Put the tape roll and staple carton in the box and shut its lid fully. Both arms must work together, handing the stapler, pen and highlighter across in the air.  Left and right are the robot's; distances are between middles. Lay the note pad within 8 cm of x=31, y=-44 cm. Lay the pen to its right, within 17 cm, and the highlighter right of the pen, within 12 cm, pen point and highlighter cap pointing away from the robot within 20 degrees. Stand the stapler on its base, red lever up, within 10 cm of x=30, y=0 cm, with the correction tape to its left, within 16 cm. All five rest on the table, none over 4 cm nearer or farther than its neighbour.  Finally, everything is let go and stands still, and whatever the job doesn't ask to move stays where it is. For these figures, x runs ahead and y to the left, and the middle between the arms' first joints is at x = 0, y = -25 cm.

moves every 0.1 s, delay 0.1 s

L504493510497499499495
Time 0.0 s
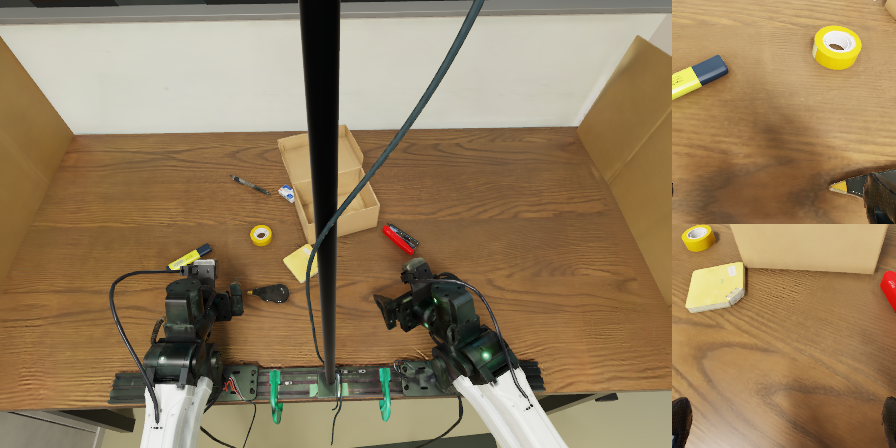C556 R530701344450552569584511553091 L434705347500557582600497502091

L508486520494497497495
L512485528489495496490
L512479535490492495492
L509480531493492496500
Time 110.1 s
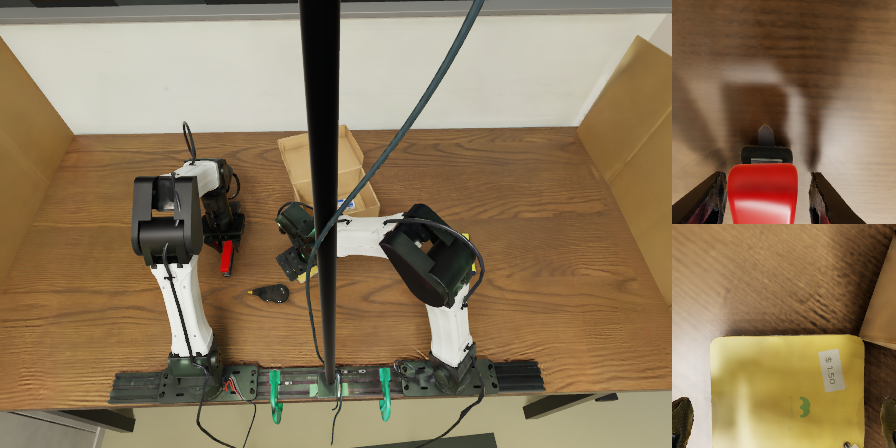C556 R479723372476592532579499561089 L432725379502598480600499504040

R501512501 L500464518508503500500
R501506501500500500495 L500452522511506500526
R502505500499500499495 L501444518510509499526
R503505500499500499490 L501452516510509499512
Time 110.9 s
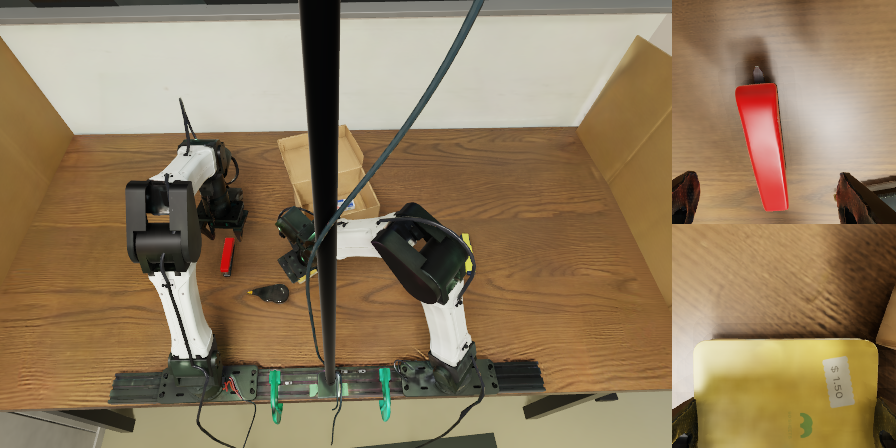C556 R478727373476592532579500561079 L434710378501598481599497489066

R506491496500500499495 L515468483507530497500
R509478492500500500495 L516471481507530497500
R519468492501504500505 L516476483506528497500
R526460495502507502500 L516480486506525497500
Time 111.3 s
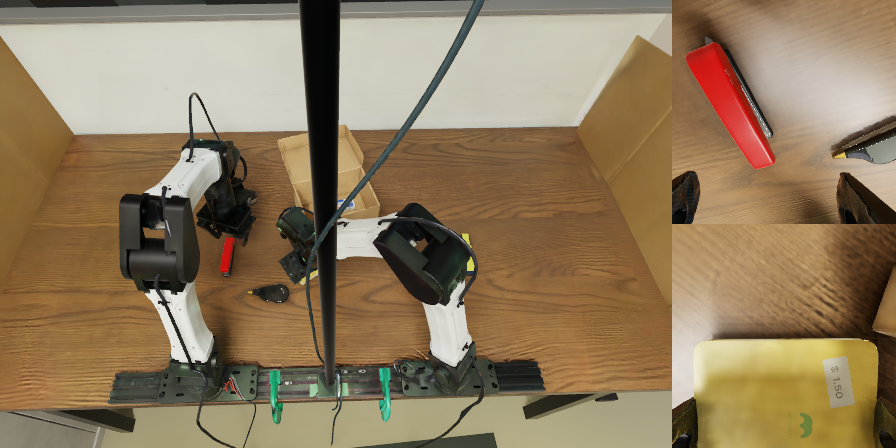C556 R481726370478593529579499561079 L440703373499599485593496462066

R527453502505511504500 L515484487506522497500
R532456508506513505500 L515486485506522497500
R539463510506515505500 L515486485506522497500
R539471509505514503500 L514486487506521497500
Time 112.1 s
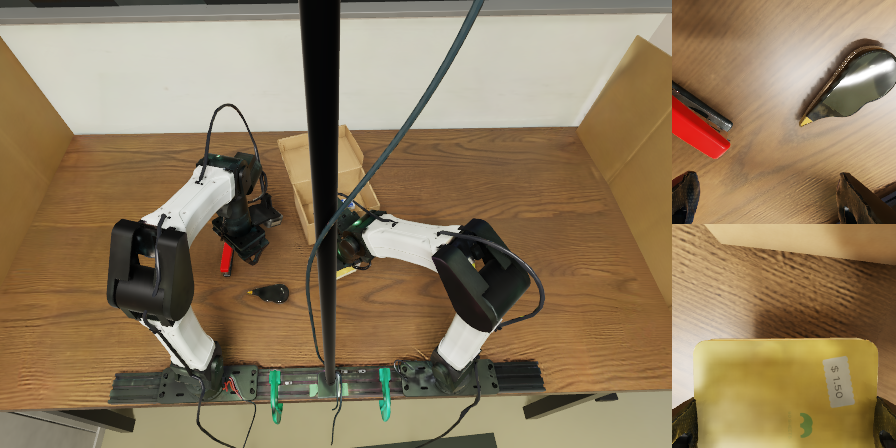C556 R504714369486594532590499543079 L449700361498600490569495428066

R538484506503510504500 L516498484506523497500
R543485508504511504500 L517502483506525497500
R541486510505511504500 L516504484506525497500
R538489510505510504500 L513506487505523497500
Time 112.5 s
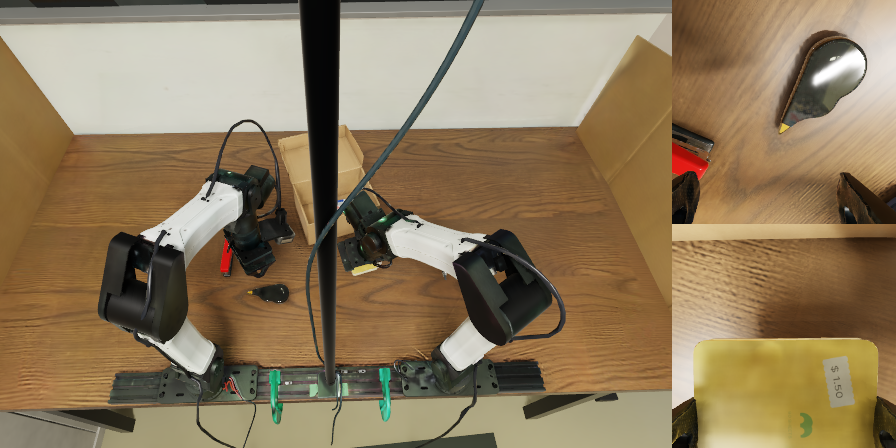C556 R517713371490594534595500530079 L454702356498600494552496415066

R536491510505509503500 L511507489505522497500
R533493509505508503500 L508507493505519497500
R531494509506508503500 L506506495504517498500
R529499508504507502500 L504508498502512498500
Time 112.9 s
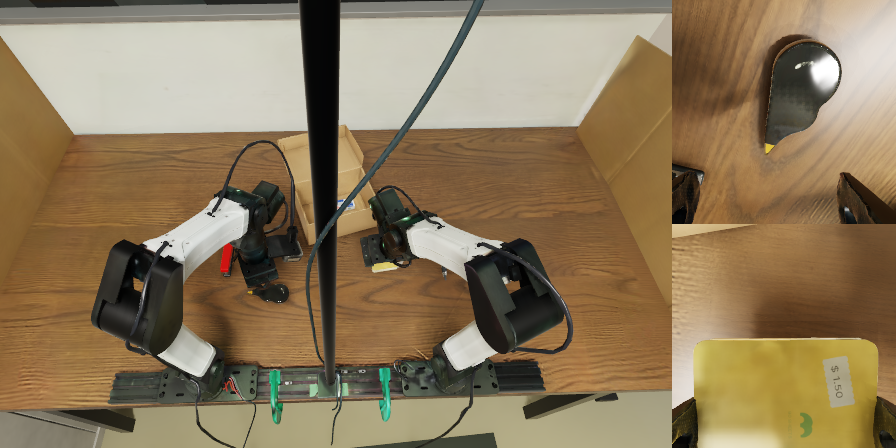C556 R531715373494593535599500517079 L457707352498600497534498406066

R526504507503506501500 L502509499501508499500
R516501506503503501500 L501506500501505499500
R512502506503502501500 L502505500500504499500
R511505506503503501500 L502506500501503499500
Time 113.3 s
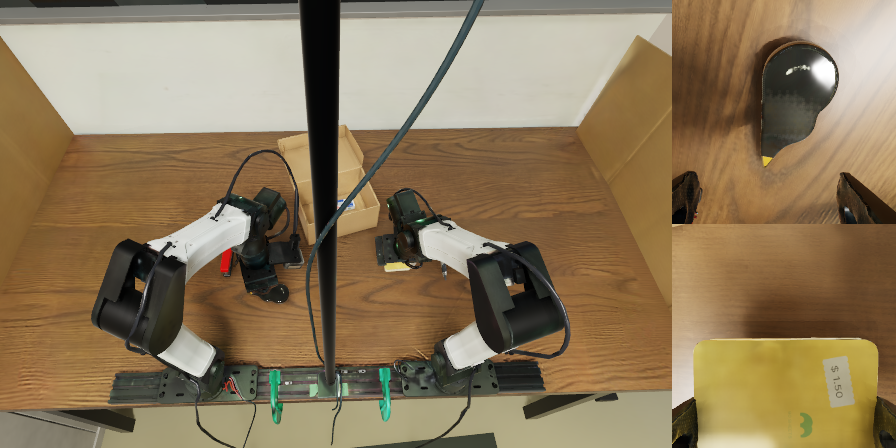C556 R538718374497593536600500509079 L457710351499600498529498404066

R512508507503505500500 L502504501501503499500
R510508506502505499500 L502501500501503499500
R507504506502504499500 L502498501501503499500
R506502507503504499500 L502498501501503499500
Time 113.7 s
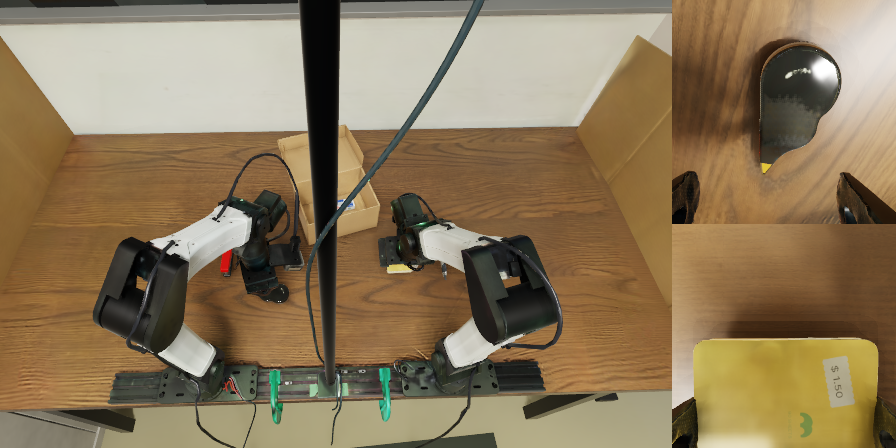C556 R541723375498593535600499506079 L457712351499600497529498404066

R505501507504504500500 L502498501501503499500
R505502506504503500500 L502498501501503499500
R505502506503503500500 L502498501
R505502506503502500500 L502498501
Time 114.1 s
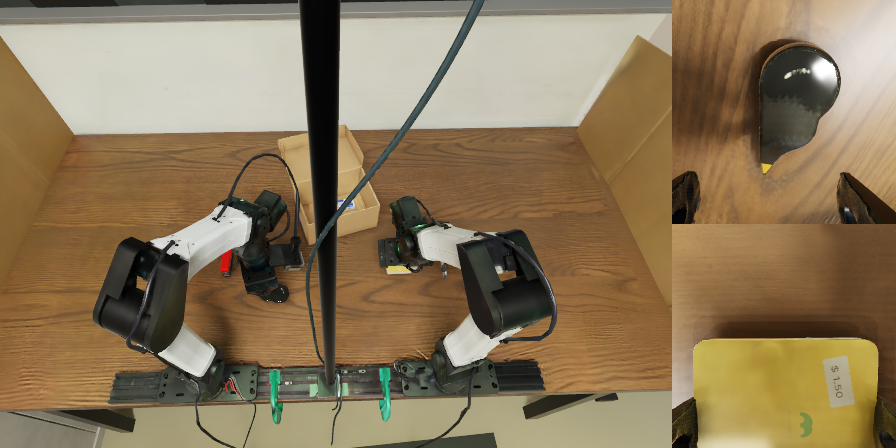C556 R541725376499593536600499505079 L457712351499600497527498404066

R504501506503502500500 L502498501
R504498505503502500500 L501498501
R504498503 L501498501
R504497502 L501498501
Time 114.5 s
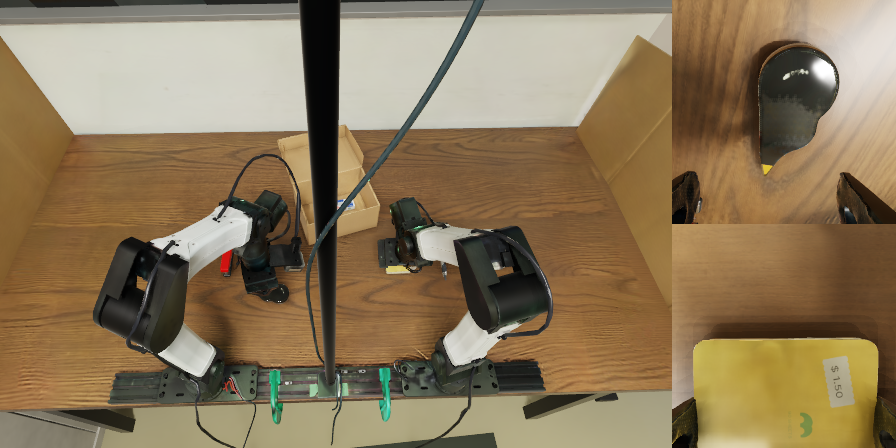C556 R541726377498593537600500505079 L458712351499600498526498403066

R504497502 L501498501
R504497502 L501498501
R504497502 L501498501
R504497502 L501498501
R504497502
R503497501
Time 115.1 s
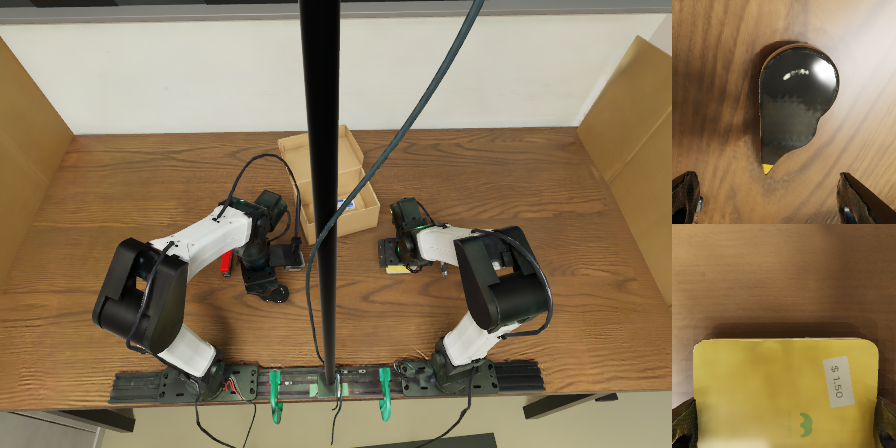C556 R541726377498593538600500505079 L458712351499600498526498403066

R502497501
R501497501
R501498501
R500498501
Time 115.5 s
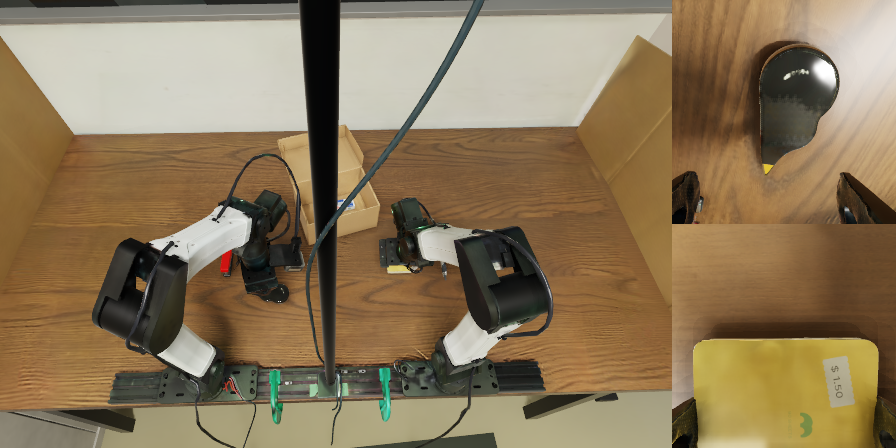C556 R542726377499593538600499503079 L458712351499600498526498403066

R499498501
R499498502
R499498502
R498498502
R498498502
R499498502
R499498502
R499498502
R499499501
R499499501
R499499501
hold
R499500501 L502508496500498500500
R499502501 L505516491500496500500
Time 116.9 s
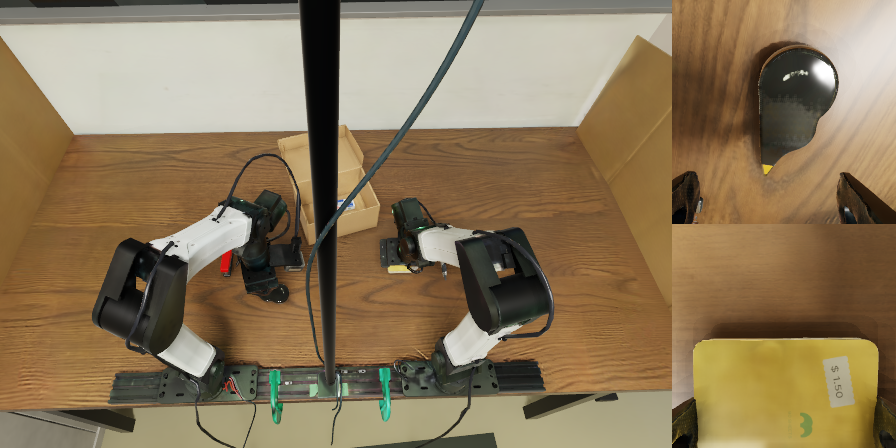C556 R542726377500592538600499503079 L458712351499600499526499403066

R499503501500500500514 L503525487499496501500
R499503500500500500512 L498531483496497502500
R499504499499500500507 L495524485496498502500
R500504498 L495517487495499503500
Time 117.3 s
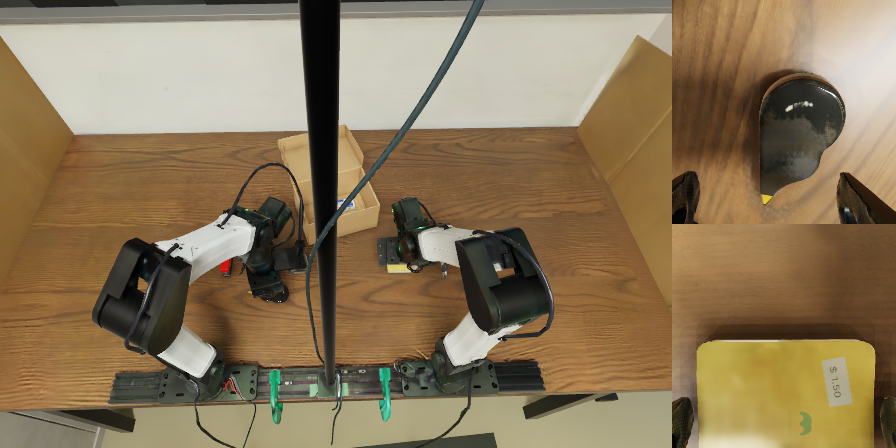C556 R542726378499592540600499503089 L460716352501600503528502404066

R496491502501499502500 L495513487495499503500
R492477507503498504500 L495512489495499503500
R491475508504498504500 L495512489495499503500
R492470508503500504495 L495512489495500503500
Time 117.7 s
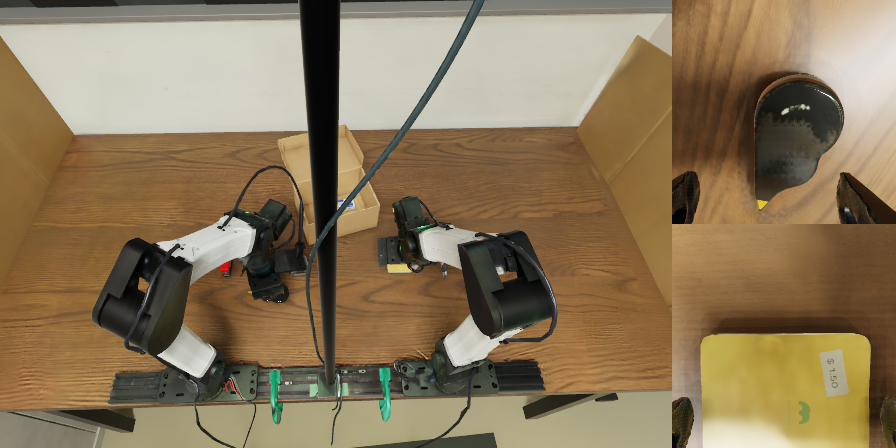C556 R542723378498592540600500503089 L460717351501600502528502404066

R495471500500501503495 L495510491496501502500
R494473500494507506490 L497514495498501501495
R491474504490512509490 L499519498499501501495
R489474508487516512490 L498521497498501501495
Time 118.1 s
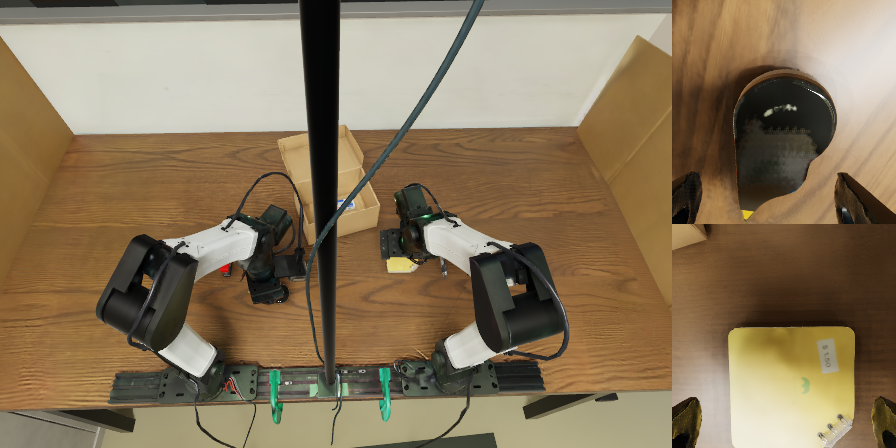C556 R541714376497593536600503501079 L460721349500600500528500404063

R488476509486519513490 L498520496
R486477510486520514490 L498512498499501501490
R484476511486520515490 L499506498499501500490
R483477511485521515490 L498504497499501500490
